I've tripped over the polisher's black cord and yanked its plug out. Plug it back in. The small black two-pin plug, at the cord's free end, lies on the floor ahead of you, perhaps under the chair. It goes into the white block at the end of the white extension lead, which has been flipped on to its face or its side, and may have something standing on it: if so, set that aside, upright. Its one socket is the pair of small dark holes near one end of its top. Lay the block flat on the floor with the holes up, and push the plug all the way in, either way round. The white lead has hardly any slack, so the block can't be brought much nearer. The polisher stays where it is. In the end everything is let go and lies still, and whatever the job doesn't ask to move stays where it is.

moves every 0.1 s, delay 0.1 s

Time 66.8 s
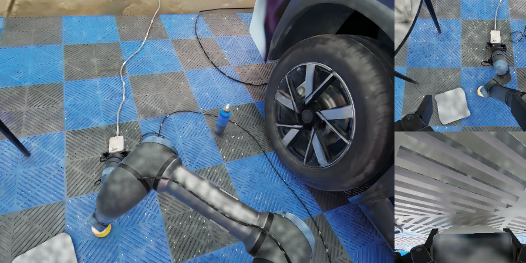C552 R434773416485560579402500481074 L405592299488589544595497532088

R500503499
R500503499
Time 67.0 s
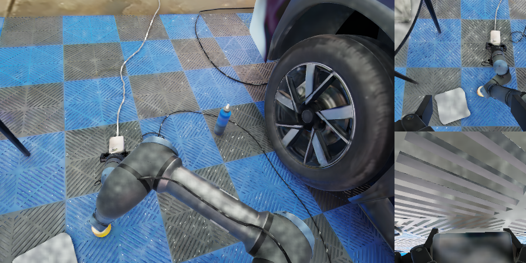C552 R434774416485560578402500481074 L405592299488589544595497532088

R500502500499500500490
R500503500
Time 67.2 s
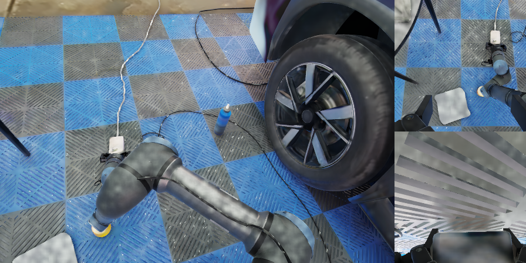C552 R434774416485560578402500481073 L405592299488589544595497532088

R501504500
R501503500499500500490
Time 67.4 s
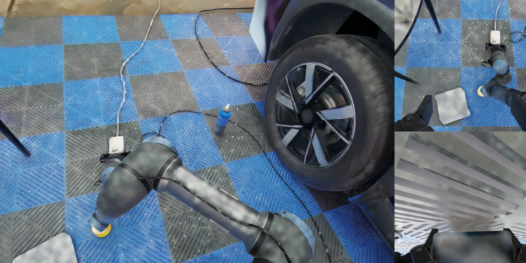C552 R433775416485561578402500481073 L405592299488589544595497532088

R501503499
R501503499
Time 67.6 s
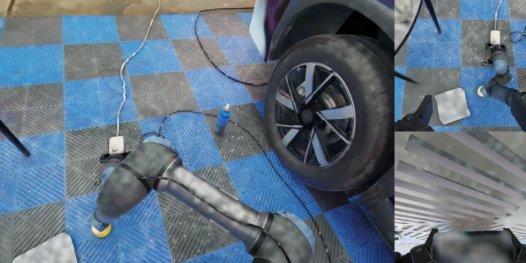C552 R434776415485562577402500481074 L405592299488589544595497532088

R500502500499500500490
R500503500
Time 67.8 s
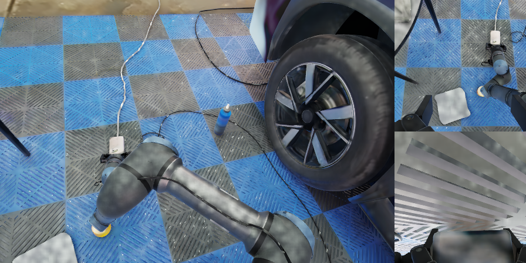C552 R434776415485562577402500481073 L405592299488589544595497532088

R500503500
hold
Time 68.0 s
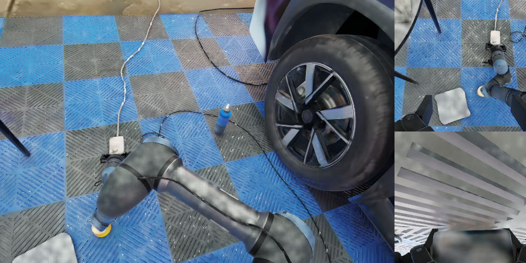C552 R434776415485562577402500481073 L405592299488589544595497532088

hold
hold
R500501500499500500515
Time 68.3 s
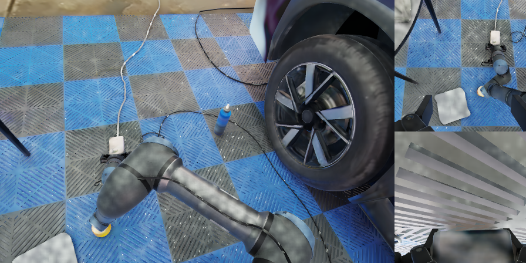C552 R434776415485562577402500481073 L405592299488589544595497532088

R500500500499500500515
R500500500499500500515
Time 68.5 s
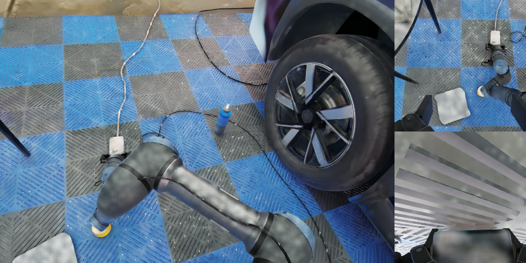C552 R434777415485563576402500481079 L405592299488589544595497532088

R499498500500500500509
R499498500
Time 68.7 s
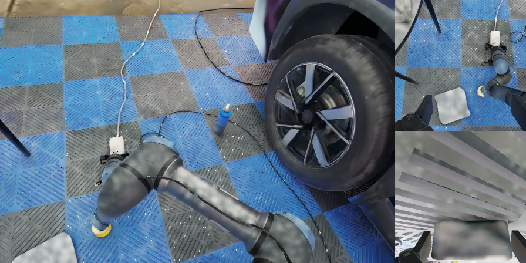C552 R434777415485563576402500481088 L405592299488589544595497532088

hold
hold
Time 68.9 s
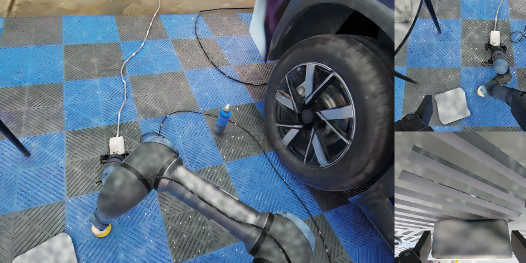C552 R434777415485563576402500481088 L405592299488589544595497532088

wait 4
R500489500498500500500
R500478500497500500500
